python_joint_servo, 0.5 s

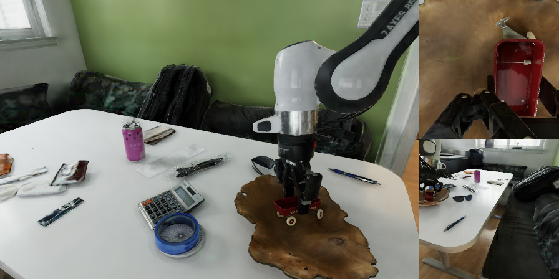R joints -33 37 44 -126 -26 141 -38, 474 137 50, -22 11 -97, -88 40 24, 53. Camera 249 570 433, 70 -57 -43, -64 -77 -2
arm.servo_j([-0.581, 0.645, 0.766, -2.206, -0.449, 2.467, -0.655])
arm.gripper.move(0.053)

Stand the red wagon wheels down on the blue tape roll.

arm.servo_j([-0.623, 0.573, 0.863, -2.195, -0.400, 2.391, -0.662])
arm.gripper.move(0.010)
